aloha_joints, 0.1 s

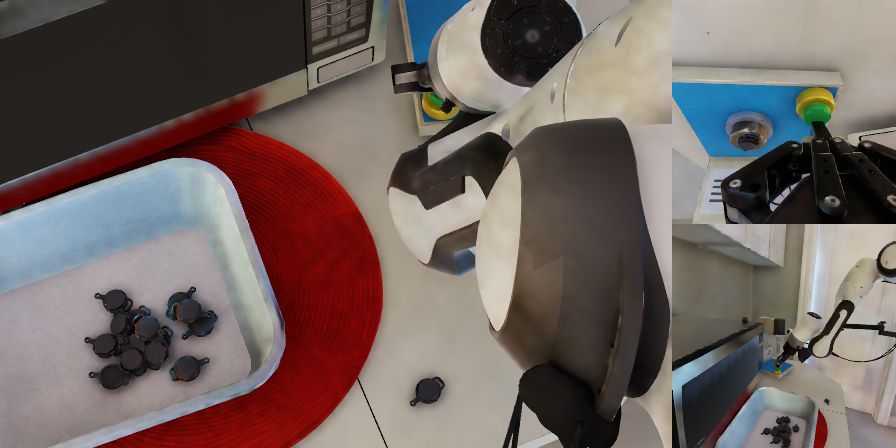R joints -25 60 4 -94 -32 186 18, 732 -209 69, 51 -10 -86, 18 98 0, 0. Camera 162 90 954, 45 -14 -88, -31 -95 0
[-0.431, 1.042, 0.079, -1.643, -0.553, 3.242, 0.307, 0.00]

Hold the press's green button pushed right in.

[-0.427, 1.089, 0.074, -1.597, -0.551, 3.257, 0.306, 0.00]
